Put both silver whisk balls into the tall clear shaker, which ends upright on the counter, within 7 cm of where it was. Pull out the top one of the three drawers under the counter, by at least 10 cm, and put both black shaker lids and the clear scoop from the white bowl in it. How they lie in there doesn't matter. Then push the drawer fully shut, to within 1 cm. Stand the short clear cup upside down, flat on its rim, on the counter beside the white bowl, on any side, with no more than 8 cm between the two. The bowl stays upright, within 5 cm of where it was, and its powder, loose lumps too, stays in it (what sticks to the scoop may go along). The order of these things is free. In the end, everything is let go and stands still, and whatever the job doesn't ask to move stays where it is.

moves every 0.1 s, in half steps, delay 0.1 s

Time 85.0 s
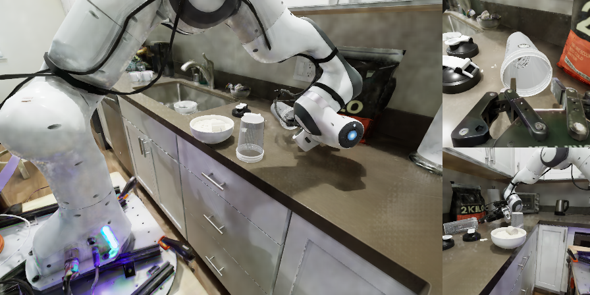C529 R575580452496528596600500504055e485488370

R485496489474502477500
R489500497466504471500
R490502498462504470494
R492500494461506468494
R495500491462506467493
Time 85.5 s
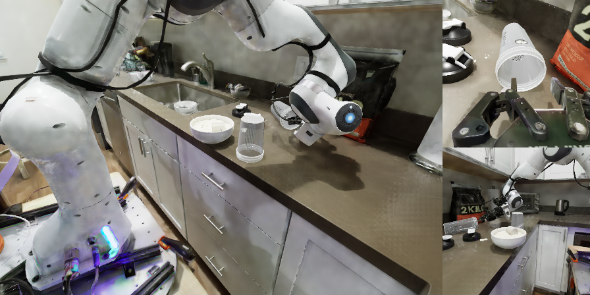C529 R577580452503540592599486503051e481483371

R495500486463506468500
R497502484463506468500
R497502484463506468500
R497500484462506467495
R497498484462506467495
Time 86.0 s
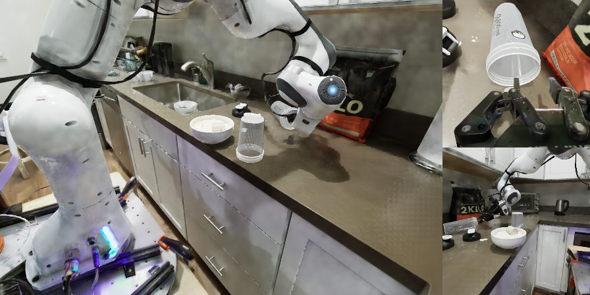C529 R580580453517555582595468502046e474479375

R498496486462506467495
R499496484463504468500
R501496483465504467500
R504496483465504467500
R504494483465506467495
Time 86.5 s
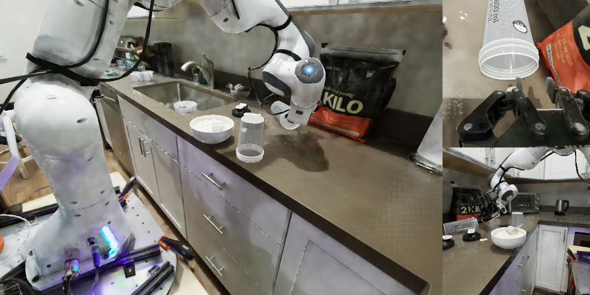C529 R582580454532565568587450507040e469477380

R506492486465506467495
R501492504470504473495
R501494518478504479500
R502496526482502484500
R509498516488502487500
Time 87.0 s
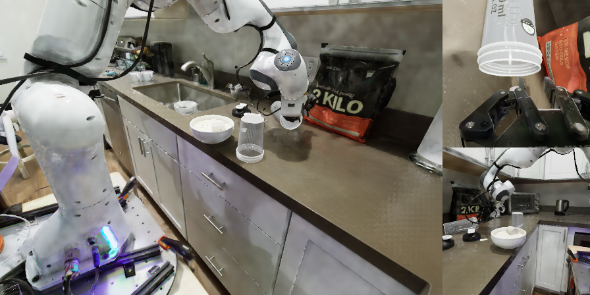C529 R582580456544570556579439513034e466477384

R511502515492500491500
R514502512493500493500
R514500512495500494500
R511498515495502494500
R508498517495502494500
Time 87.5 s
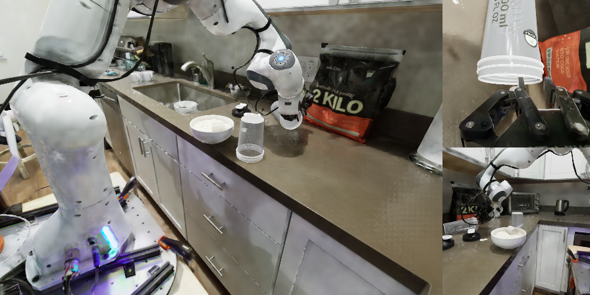C529 R582580460546570555577438514034e466479387

R506498519493502495500
R508498517494502497500
R509498510494504497500
R511498503496504496500
R510498499496504496500
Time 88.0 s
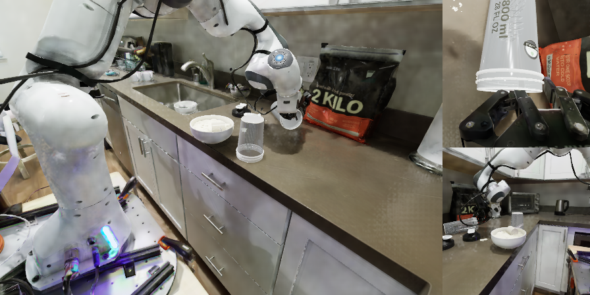C529 R582581463546570555576437516034e466480389

R509496498
R509496498
R509496498
R507496499
R503498500
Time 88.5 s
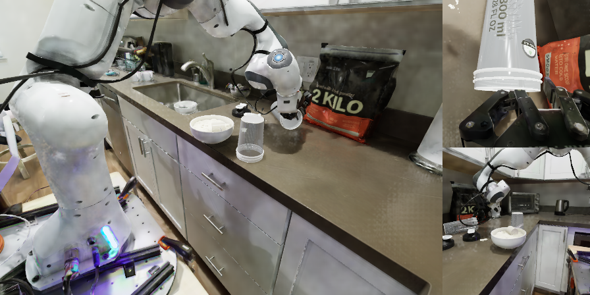C529 R582580463548570554576437515034e466480389

R503500500500500500467
R501500499499500501467
R501500499500500500471
R501500499500500500481
R497502500500500500491
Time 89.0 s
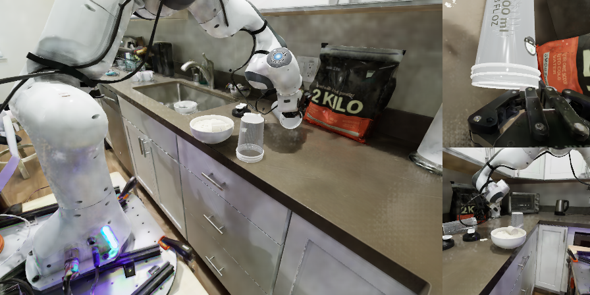C529 R583580463548570553575436515009e466481389

R496504498500500500493
R496504498500500500493
R496504498500500500493
R496504498
R496504498
R496504498
hold
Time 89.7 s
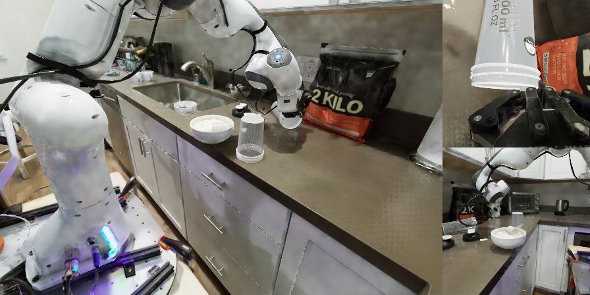C529 R583580463549570553576436514008e466481389

hold
hold
hold
hold
hold
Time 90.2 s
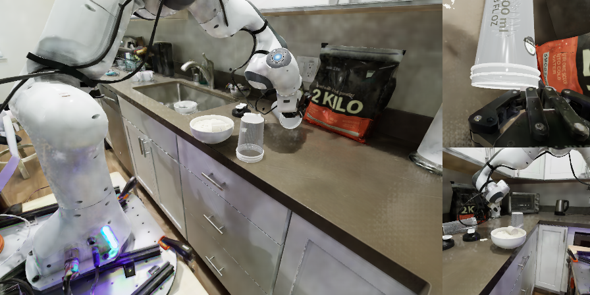C529 R583580463549570553576436514008e466481389

hold
hold
hold
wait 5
R500484503490494498493
R500464508479488495493
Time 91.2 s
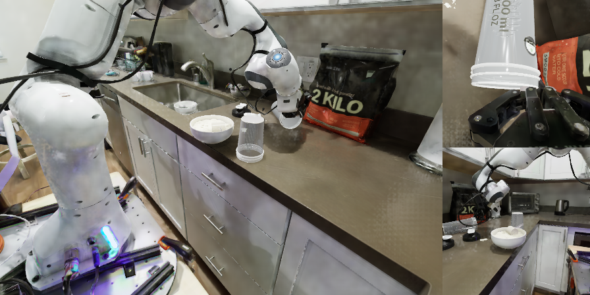C529 R583580463549570553575436516008e465481390

R501446518472480487493
R496436525471474483493
R493438531476466479493
R493442534481462479493
R494444538483458478493
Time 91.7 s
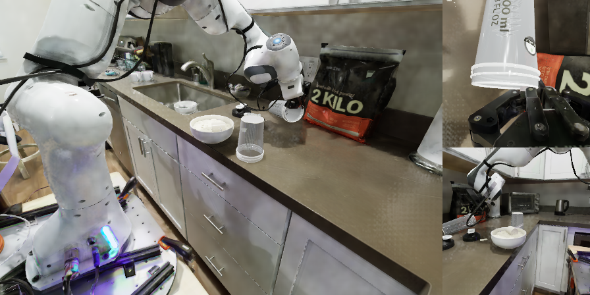C529 R584571468550572549562431538008e462480391

R497444541484456477493
R495444548486454475493
R495444551487452474493
R495446551486452472493
R495446551486452472493
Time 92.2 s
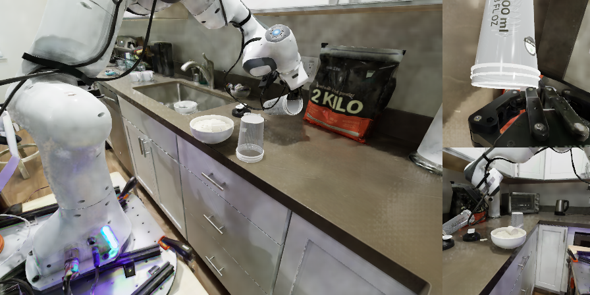C529 R582563475548569554537428559008e462478390

R493448549487454471493
R492448548487454471493
R491450543486456470493
R489450542487456468493
R490452539486456467493
